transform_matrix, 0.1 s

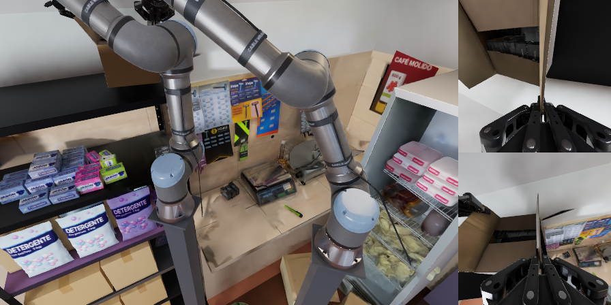R 288 449 615, 46 52 -72, 61 -77 -16, 4. L 296 738 614, 59 7 -80, -58 73 -36, 4. Camera -538 -82 748, 77 23 -60, 29 -96 0
right matrix: 0.638 0.614 0.464 0.288 0.368 -0.773 0.516 0.449 0.676 -0.158 -0.720 0.615; gripper: 0.004
left matrix: -0.558 -0.582 0.592 0.296 -0.681 0.728 0.074 0.738 -0.474 -0.362 -0.803 0.614; gripper: 0.004

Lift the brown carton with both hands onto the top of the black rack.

right matrix: 0.640 0.609 0.469 0.279 0.367 -0.778 0.510 0.458 0.675 -0.154 -0.721 0.610; gripper: 0.000
left matrix: -0.556 -0.573 0.602 0.291 -0.684 0.727 0.061 0.746 -0.473 -0.378 -0.796 0.610; gripper: 0.000
